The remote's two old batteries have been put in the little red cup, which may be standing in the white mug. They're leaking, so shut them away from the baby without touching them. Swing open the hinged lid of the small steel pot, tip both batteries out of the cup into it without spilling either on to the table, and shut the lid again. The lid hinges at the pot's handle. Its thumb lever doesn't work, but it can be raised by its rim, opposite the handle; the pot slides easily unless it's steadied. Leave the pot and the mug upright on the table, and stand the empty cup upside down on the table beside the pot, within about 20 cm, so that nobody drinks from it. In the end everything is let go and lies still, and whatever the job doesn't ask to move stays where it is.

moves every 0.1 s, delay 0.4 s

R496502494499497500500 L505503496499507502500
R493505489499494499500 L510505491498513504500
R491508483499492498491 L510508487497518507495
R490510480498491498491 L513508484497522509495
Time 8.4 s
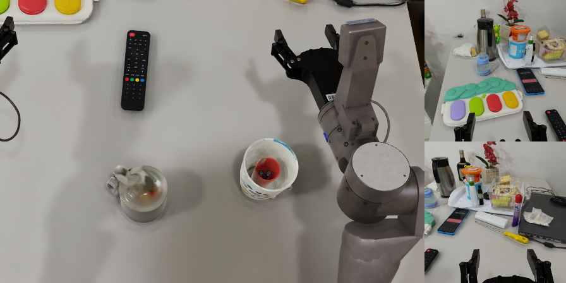C568 R551666359481528594598500520071e570689228 L441664354514526596599498487071e429689222

R488511477497490498488 L512510484497522510494
R487511475497489498492 L513512484496522509500
R486512474497488497489 L513512484496523509495
R487512474498488497492 L512510485497523509500
R487512475498488497489 L513510485496522509495
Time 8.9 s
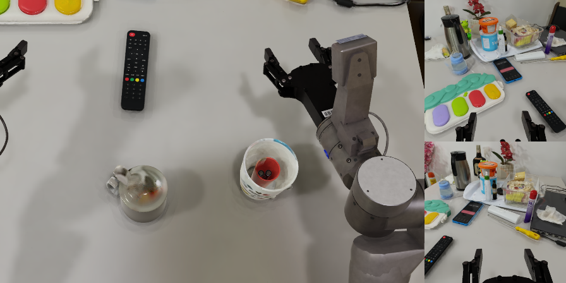C568 R546669352469531590594499533062e575689223 L448667348539532586590506458066e414684220

R486513474497488497492 L514510485496522509500
R486511474497488498489 L514509485497523508495
R485511474497488498492 L512510485497523509500
R486512474498488497489 L512510486497523509495
R486512474498488497492 L513509486497523508500
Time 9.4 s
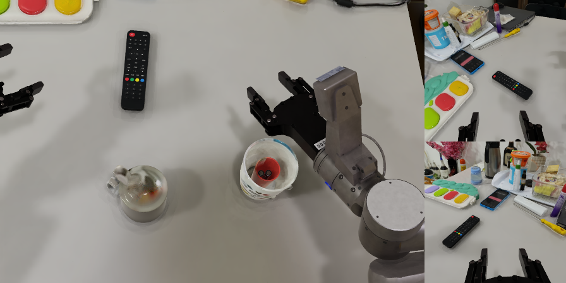C568 R538674339452536580585497553045e585687216 L456672339565545561563513424060e396671223

R485513473497488498489 L514509486497522508495e494474529
R484512473497488498492 L514508486497523509500e497473531
R484512474497488497489 L512509485496523510494
R485512474497487497492 L514508487497522508500
R485512473497487498490 L516508487497523508495
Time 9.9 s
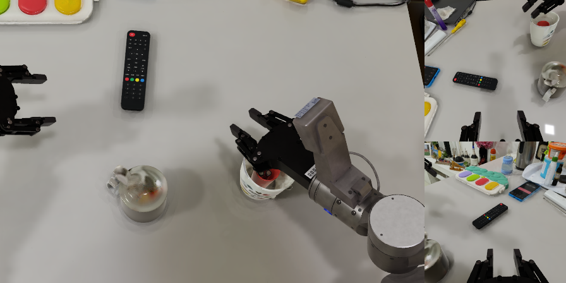C568 R529680325436542564570497572027e594683211 L465678329578558524519515403052e391659236

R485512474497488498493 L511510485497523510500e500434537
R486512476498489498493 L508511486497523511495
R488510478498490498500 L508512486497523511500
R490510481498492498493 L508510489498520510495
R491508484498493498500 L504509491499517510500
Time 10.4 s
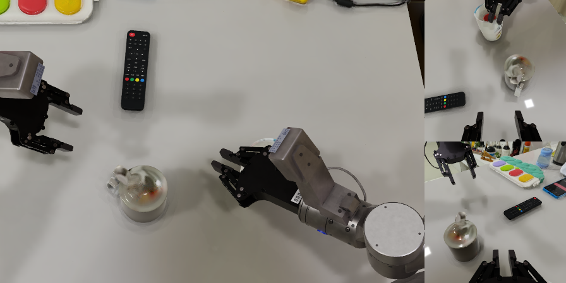C568 R521685313426546548554498584013e600680210 L473682320573568491479509403046e392642251

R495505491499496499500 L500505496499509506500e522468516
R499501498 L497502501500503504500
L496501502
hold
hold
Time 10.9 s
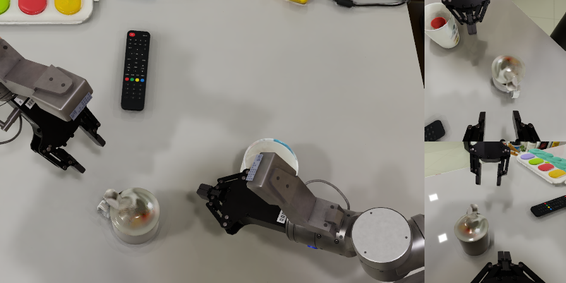C568 R515689303421550535540500592000e603678211 L478686313556575465446501416040e402616266

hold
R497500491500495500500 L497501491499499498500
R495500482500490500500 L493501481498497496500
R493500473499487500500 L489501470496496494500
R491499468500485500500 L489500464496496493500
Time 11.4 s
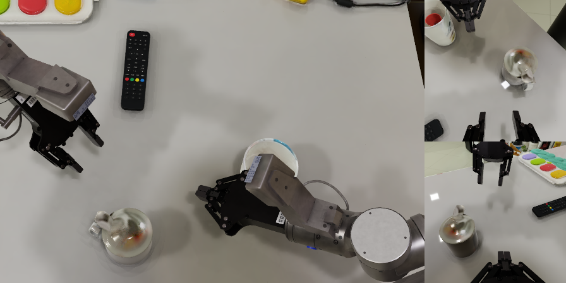C568 R515689303420550535540500592000e604677211 L477686313554577465445500416039e403613266

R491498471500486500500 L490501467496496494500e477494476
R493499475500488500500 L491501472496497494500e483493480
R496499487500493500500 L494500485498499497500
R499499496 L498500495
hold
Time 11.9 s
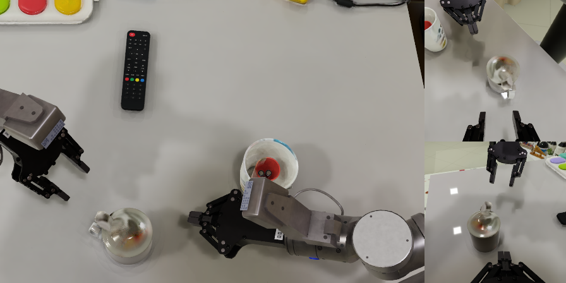C568 R512689291415550518521500598000e607674211 L473687302562570464450500413039e393614259

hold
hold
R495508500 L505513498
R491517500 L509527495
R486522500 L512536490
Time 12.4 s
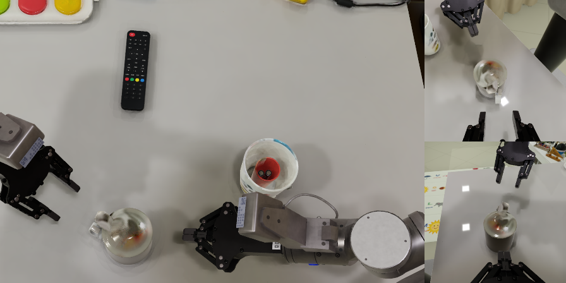C568 R510688287414550511512500599000e608673212 L471687296565567463451499413039e390613255

R484523501 L515536489
R483519501 L517530488
R484515501 L518525487
R490507500 L511514491500501501461
R496502500 L503506494499501501461
L500501499500500500474
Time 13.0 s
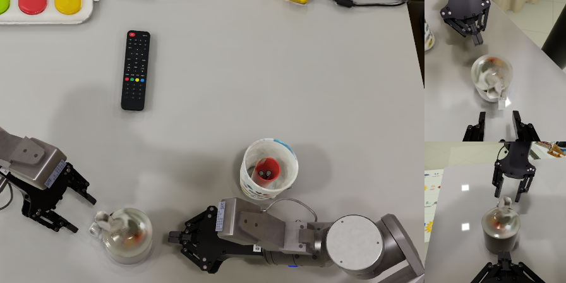C568 R504698287414550510512500599000e605676213 L478701294565567464452500412039e392617258

L500500499500500500490
L500500500500500500489
L500501500500500500489
hold
hold
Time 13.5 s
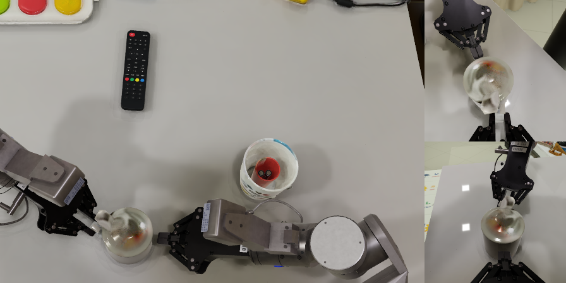C568 R502700288414550510512500599000e603678214 L480704291565567464451500413012e394619259

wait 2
R496498500
R492496501
R494493501
R497491500
R498489499
R498488499
R497488500
R496488501
R492487501 Le502495502
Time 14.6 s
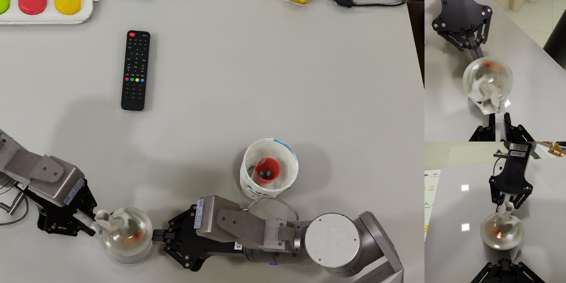C568 R500698288414550511513500599000e602678215 L480705291565567464451500413012e393619259

R489487500 Le503494502
R486484500 L499500499500500501521
R485481501 L499500500500500500521
R481481502 L499499500500500500517
R479483502
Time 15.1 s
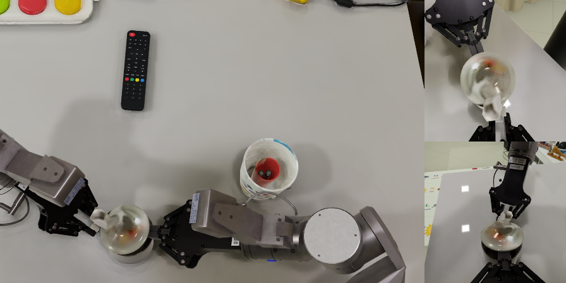C568 R498693288414550511513501599000e601679218 L481705291565567464451500413012e394618259

R476485502 L492485505
R474488502 L483472509
R474492502 L474459513503501498500
R475496502 L470452515506502497500
R503496500 L475459506514504494500
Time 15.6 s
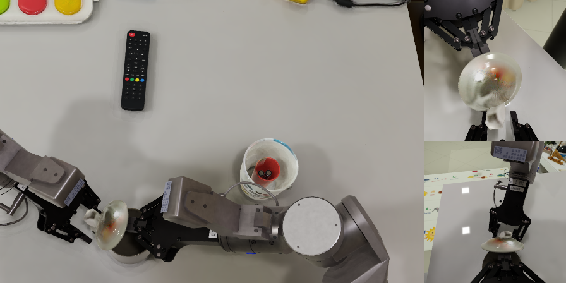C568 R488685290414550511513501599000e595681226 L479703291564567463451499413031e393616258

R531493497500500499500 L482469496520507491500
R549494505501500491500 L486476487520509490505
R552494511501499484500 L488477488520509490505
R547491520503499480500 L489477488521508490505
R542490523504498479500 L490477488521508490500
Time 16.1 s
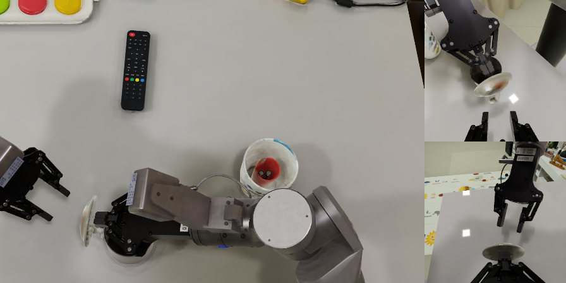C568 R485682290414550510512500599000e593680233 L467685294567567470445518418031e385611247

R539492523503498479500e528445543 L495480490520509490500e490503471
R539492524503498478500e526439539 L500483492520509491500e493505477
R541495524503498477500 L506487493520509491500
R540496524503498478500 L511488495520509490500
R539500523503499478500 L514490495519509490505
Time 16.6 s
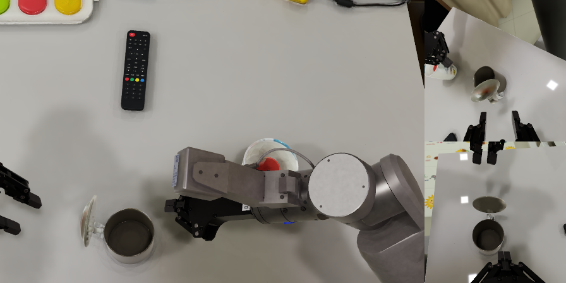C568 R508679296434575507507497600000e606663244 L461674289576563483440555442037e376613231

R539503523503499478500 L516491496519509490505
R540508522502498478500 L517492495519510490505
R541511523502498478500 L517492495519510490500
R537511520502498480500 L515493496516508491500
R532510517502498482500 L512494496513506493500
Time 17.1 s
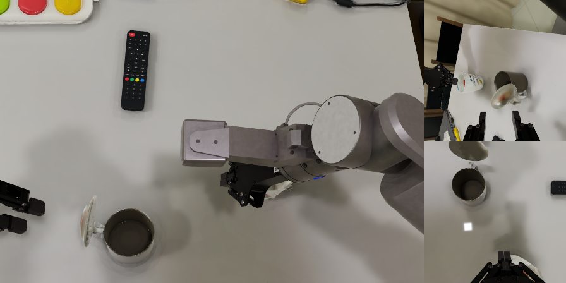C568 R526680305465593507502493600000e613639257 L465670287583556491444579473040e374617224

R518505510501499490500 L507497497506503496500
R505500504 L503498498
hold
hold
hold
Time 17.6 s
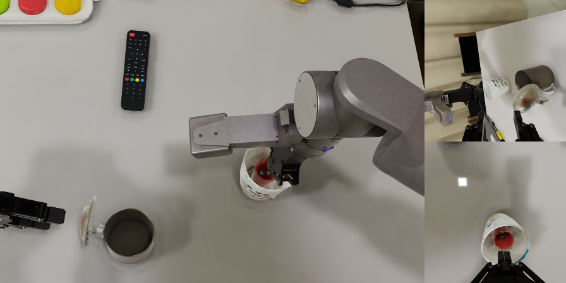C568 R543686313498600508495492600000e612618264 L472667286589545494455589505043e374621223

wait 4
R499510500502500501500 L501500500502501499500
R498520501504500501500 L503499499504502499500
R499525499 L504499499506502498500
R499524500e498500502 L506497499507503497500
R499522501e497497503 L506497498507504496500
R502521502 L507497498508504496500
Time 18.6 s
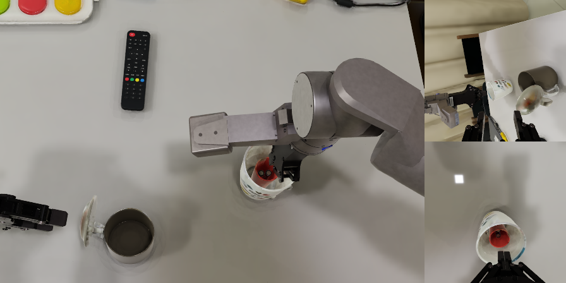C568 R544690315498599512495488599000e611618264 L472666285590544494456590508043e374621224

R501512502500500500523 L508498498509504496500
R500507499499500500523 L508497498509505496500
R499483499500500500518 L508497497509505496505
R499464499500500500511e500471499 L508497498509504496505
R499444503502500500511e500459496 L508497497509504496500
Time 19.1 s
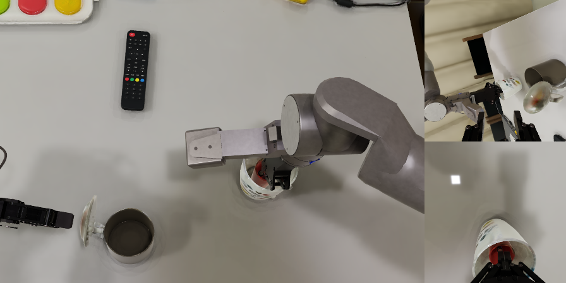C568 R543699315498599512495488599003e611619264 L475665285592539494463590521043e374622224

R502435506503500499511 L508497497509505496500
R494437500500500505511 L508497497509505496500
R488443495498500509511 L507497497509505495500
R481463488495500516511e509490488 L507497497509505496500
R474481481492500521511e513502487 L507498498509504496500
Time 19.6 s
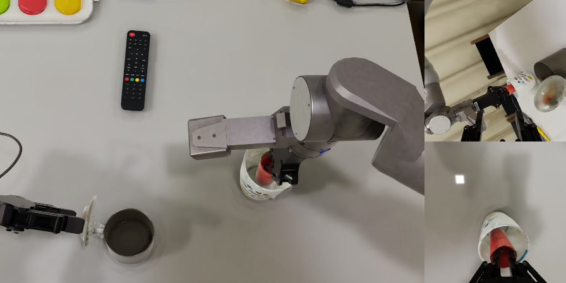C568 R543685314498599510495490599012e611611263 L479663285594534494471588538048e374623226

R476491479490501522511 L507497498509504496500
R474492477489500522511 L507498497508505496500
R474493476489500522511 L507497497509505496500
R473493476489501523511 L507498498509505496500
R474493476489501523511 L507498497509505496505
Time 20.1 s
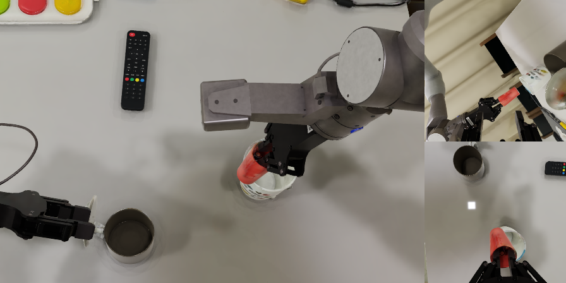C568 R534665307473596500497499600013e615605258 L483661284596527492481582554048e375624228

R474494476488500522511e509516489 L506498497509504496505
R474494476488500521511e507515490 L505498497508504497500
R475495476489500521511 L505498497507504497500
R478496478490500519511 L505498498506504497500
R482497481491500516511 L504500498505503498500
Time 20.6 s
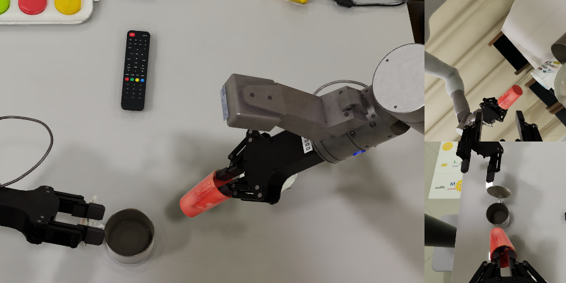C568 R518660295435575484493516599013e621615252 L486660284597521488492574567050e376626231

R490499489495500508511 L502500498503502499500
R498502496498500502511 L500501497
R500500500500501500511 L499501498
R500500500500501500511 L499501498
R500500499500500500511 L499501498
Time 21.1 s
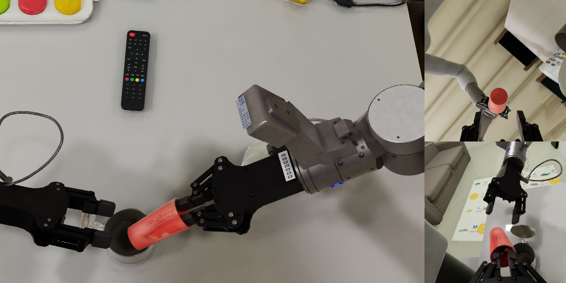C568 R507656285415546473486528595013e623622249 L489658283597518486499567574052e377627234

R500500500500500500511
R500500500500500500511
R500500500500500500511
R500500500500500500511
R500500500500500500511 L511503498
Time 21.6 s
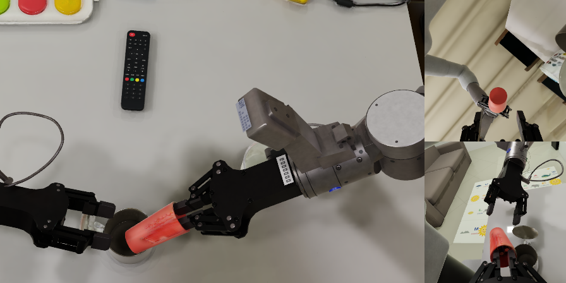C568 R506656285415545474486529595013e623622249 L489659283597518485499567575052e377627234

R500500500500500500511 L523505496
R500500500500500500511 L530505492
R500500500500500500511 L529506492
R500500500500500500511 L517504494499501500469
R500500500500500500511 L506501496499501500469
R500500500500500500511 L501501499500500500480
R500500500500500500511 L501501499500500500490
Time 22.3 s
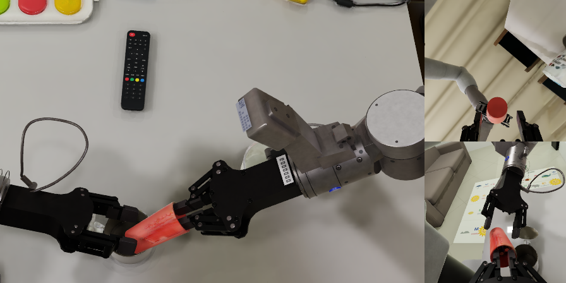C568 R506656285415545474486529595013e623622249 L497661282597518486499566575052e379628237

R500500500500500500511 L501501499500500500490
R500500500500500500511 L501500499500500500490
R500500500500500500494
R500500500500500500494
hold
hold
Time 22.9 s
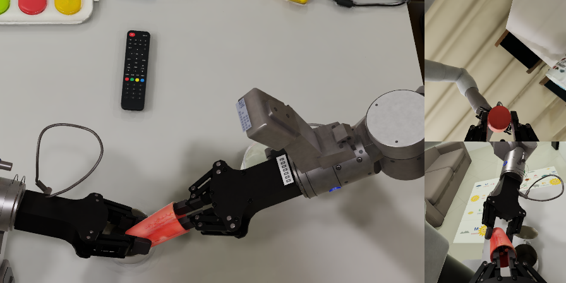C568 R506657285415545474486529595013e623622249 L500661281597518485500566575033e380629239

hold
hold
hold
hold
hold
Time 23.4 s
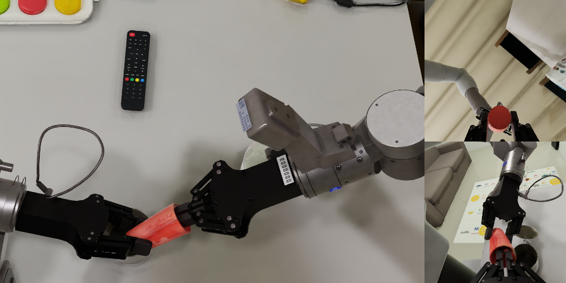C568 R506657285415545474486529595005e623622248 L500661280597518485500566575033e380629239

hold
R515493506
R531486511501500499500
R527500517510499491500
R515517516517497485500
R505524511518495483500 L498505497495496498490
R502527509517495483500 L497509493489492496490
R501523506515495485496 L494515489484489494490
R501519505513495487500 L493517487481487493490
R500510503507497493500 L493519486480486493490
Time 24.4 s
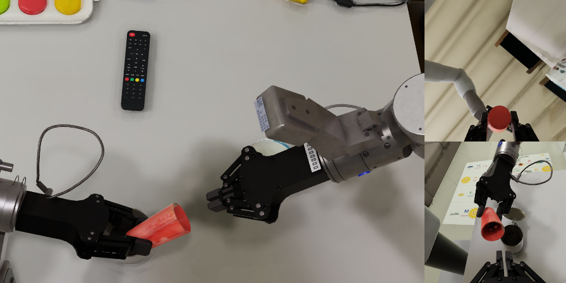C568 R516659290424561479486516598005e624620247 L500661280598517486499567574033e379629238

R499502500 L493519485480487493490
L491524487480487493490
L488529490480486493490
L484538496479486493490
L481545499479487493490
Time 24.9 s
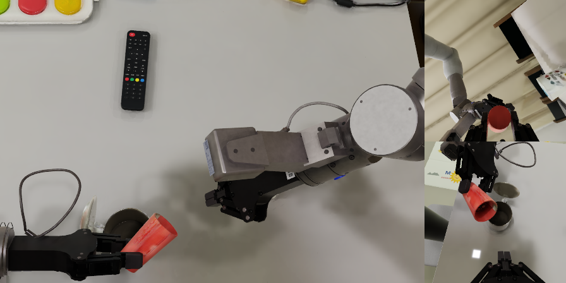C568 R517668293439579488481500598000e621617252 L497668276600504504495586551033e376631229

L486536502481491496490
L493522501482494499490
L499507502483497500490e498499491
L501501501483498501490
L502496503484498501490
